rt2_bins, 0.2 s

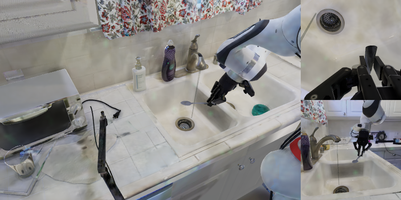R 515 114 272, 5 43 -90, -100 8 -1, 20. Camera -280 407 957, 77 -1 -64, -1 -100 0

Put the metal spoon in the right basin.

0 138 111 128 128 128 108 255
